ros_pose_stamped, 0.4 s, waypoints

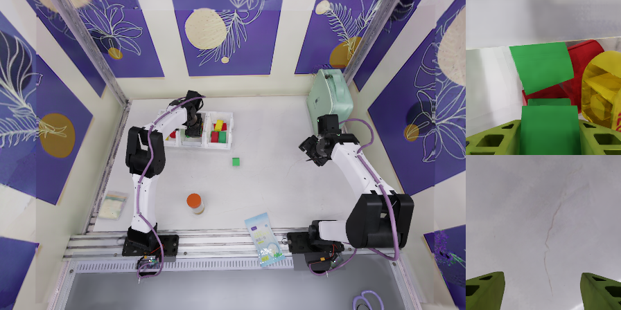R 317 -314 124, 41 -1 -91, -66 -69 -29, 50. L 506 163 46, 32 -3 -95, 94 -7 32, 31. Camera -112 -8 853, 51 0 -86, -2 -100 -1
right_pose: {position: {x: 0.3167, y: -0.3142, z: 0.1242}, orientation: {x: -0.899, y: 0.385, z: -0.195, w: 0.080}}
right_gripper: {position: 0.0499}
left_pose: {position: {x: 0.5061, y: 0.1626, z: 0.0461}, orientation: {x: 0.724, y: 0.670, z: 0.110, w: 0.122}}
left_gripper: {position: 0.0313}

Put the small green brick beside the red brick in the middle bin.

right_pose: {position: {x: 0.3167, y: -0.3143, z: 0.1242}, orientation: {x: -0.898, y: 0.386, z: -0.195, w: 0.080}}
right_gripper: {position: 0.0504}
left_pose: {position: {x: 0.5078, y: 0.1616, z: 0.0485}, orientation: {x: 0.726, y: 0.666, z: 0.113, w: 0.126}}
left_gripper: {position: 0.0463}
